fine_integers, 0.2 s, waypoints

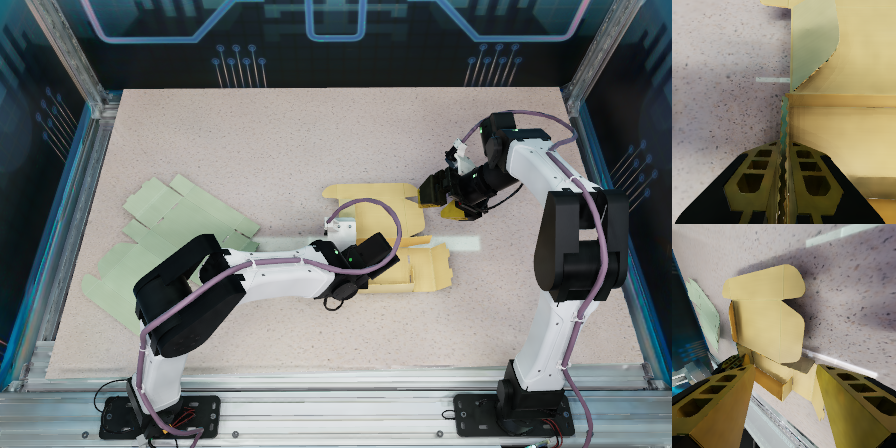R 374 -193 89, 5 60 -80, 1 -80 -60, 60. L 281 -5 30, 57 2 -82, 2 -100 -1, 6. Camera -163 7 951, 50 -1 -86, -1 -100 0
37438,-19286,8877,-24972,30,-626,5961,28118,-470,3006,-29785,-219,-9410,640

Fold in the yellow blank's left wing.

38191,-19185,8834,-24668,9,-362,5860,28071,-455,3017,-29800,-99,-9284,444
